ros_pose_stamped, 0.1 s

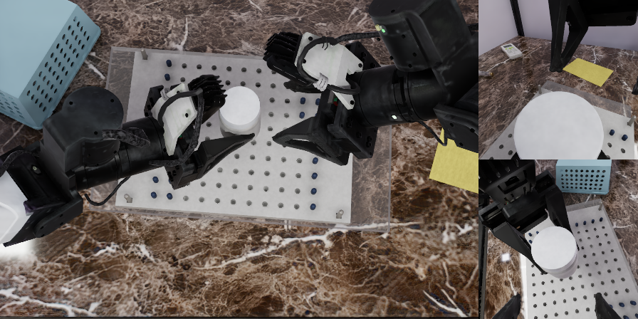R 248 -53 188, 9 76 -64, 96 -24 -15, 63. L 256 8 142, 36 -89 -28, -93 -37 0, 47. Camera 0 -4 875, 27 1 -96, 0 -100 -1
right_pose: {position: {x: 0.2485, y: -0.0526, z: 0.1875}, orientation: {x: -0.734, y: -0.532, z: -0.286, w: 0.312}}
right_gripper: {position: 0.0627}
left_pose: {position: {x: 0.2556, y: 0.0081, z: 0.1420}, orientation: {x: 0.661, y: -0.448, z: 0.498, w: 0.338}}
left_gripper: {position: 0.0466}

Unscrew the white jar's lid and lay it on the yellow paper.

right_pose: {position: {x: 0.2459, y: -0.0480, z: 0.1950}, orientation: {x: -0.721, y: -0.543, z: -0.287, w: 0.321}}
right_gripper: {position: 0.0621}
left_gripper: {position: 0.0297}
